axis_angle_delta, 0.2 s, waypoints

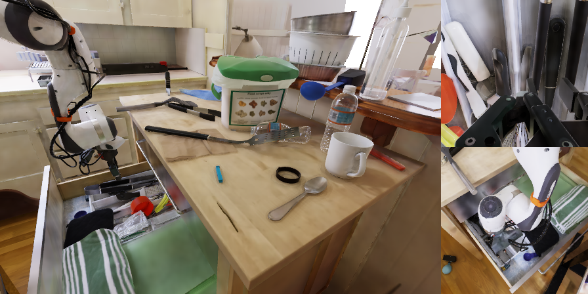R 499 260 -301, 14 -5 -99, 34 94 0, 34. Camera 197 -634 310, 66 58 -47, 68 -73 4

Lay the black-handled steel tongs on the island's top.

position: 0.0 0.0 -0.3; rotation: -0.49 0.82 0.29 0.3; gripper: 3.4
